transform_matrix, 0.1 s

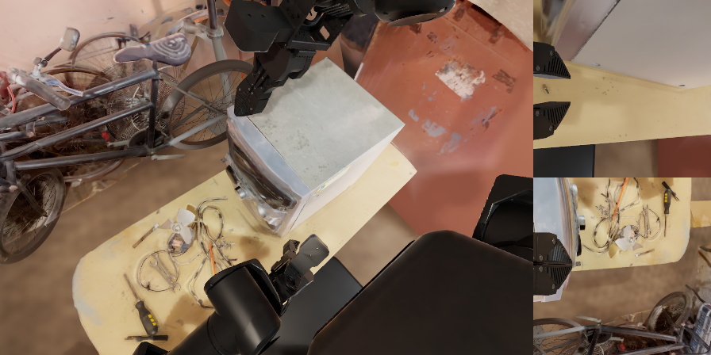R 463 -118 406, 26 42 -87, 97 -14 22, 0. L 207 -92 73, 22 -49 -85, -98 -11 -19, 28. Camera 172 54 816, 33 -26 -91, -62 -78 0
right matrix: 0.030 0.966 0.256 0.463 0.898 -0.138 0.418 -0.118 0.440 0.217 -0.871 0.406; gripper: 0.000
left matrix: 0.004 -0.976 0.218 0.207 -0.867 -0.112 -0.486 -0.092 0.498 -0.187 -0.847 0.073; gripper: 0.028

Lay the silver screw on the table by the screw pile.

right matrix: 0.028 0.967 0.255 0.463 0.898 -0.136 0.418 -0.118 0.439 0.217 -0.872 0.405
left matrix: -0.233 -0.958 0.167 0.209 -0.907 0.153 -0.392 -0.087 0.350 -0.243 -0.904 0.065; gripper: 0.020
